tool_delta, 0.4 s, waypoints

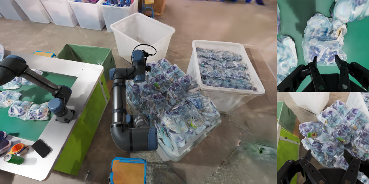R 32 815 819, 12 87 48, 97 1 -25, 88. L -1403 1135 806, -5 100 1, 12 2 -99, 55. Camera 1234, 0 81 59, 100 0 0

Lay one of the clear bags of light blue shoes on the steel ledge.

L514490567499506499499
